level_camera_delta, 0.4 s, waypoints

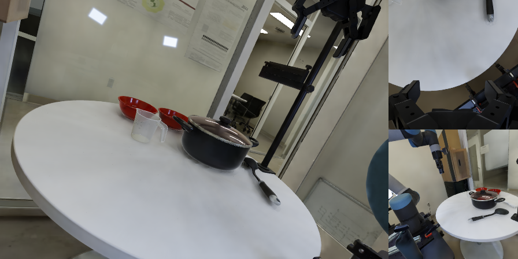R 203 -130 485, -2 100 1, 100 2 -7, 85. Camera 280, 10 24 97, 92 -39 0

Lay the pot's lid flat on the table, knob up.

R486513555500485499500
